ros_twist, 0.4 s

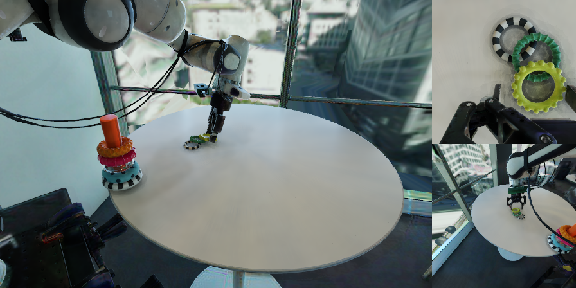R 667 170 16, -35 5 -94, 48 87 -13, 82. Camera 213 -453 415, 54 69 -48, 79 -61 0

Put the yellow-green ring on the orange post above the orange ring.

twist: {linear: {x: 0.001, y: 0.000, z: -0.001}, angular: {x: 0.00, y: 0.00, z: 0.00}}
gripper: {position: 0.082}
